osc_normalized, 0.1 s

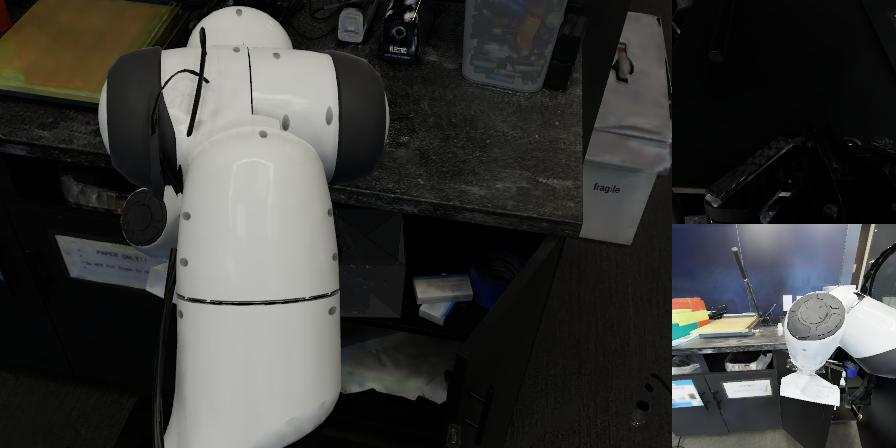R 596 256 301, 60 -11 -79, 20 98 2, 15. Camera -192 -103 1228, 68 18 -71, 26 -97 0

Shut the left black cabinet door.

[0.061, -0.052, -0.025, -0.015, -0.059, 0.006, 0.64]
